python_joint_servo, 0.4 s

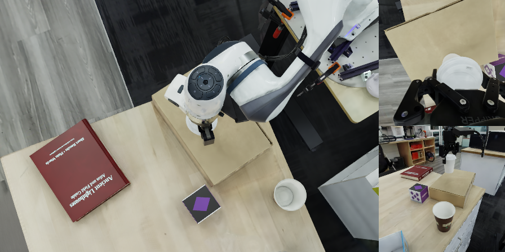R joints 22 13 -13 -104 4 118 24, 611 108 195, -1 0 -100, 29 96 0, 83. Camera 770 309 1350, -11 -18 -98, -85 52 0
arm.servo_j([0.379, 0.233, -0.227, -1.824, 0.064, 2.058, 0.422])
arm.gripper.move(0.083)

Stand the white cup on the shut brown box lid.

arm.servo_j([0.394, 0.184, -0.215, -1.986, 0.061, 2.180, 0.433])
